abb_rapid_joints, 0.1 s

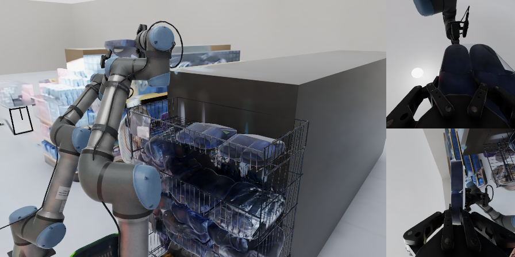R joints -59 -98 -35 -53 127 93, 451 -5 1619, 36 93 -8, -15 -3 -99, 19. L joints -74 -122 -24 73 52 52, 461 135 1585, -5 -65 75, 97 -22 -12, 85. Camera -279 -1003 1648, 69 65 -31, 68 -73 0
T_ROB_R: MoveAbsJ [-58.6,-97.7,-35.2,-52.6,127.2,93.0], vmax, fine, tool0;
T_ROB_R: g_MoveTo 19.1;
T_ROB_L: MoveAbsJ [-74.1,-122.0,-23.9,73.4,52.1,51.5], vmax, fine, tool0;
T_ROB_L: g_MoveTo 85.1;

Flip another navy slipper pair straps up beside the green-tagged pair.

T_ROB_R: g_MoveTo 0.0;
T_ROB_L: MoveAbsJ [-74.1,-122.1,-23.9,73.4,52.0,51.3], vmax, fine, tool0;
T_ROB_L: g_MoveTo 44.0;
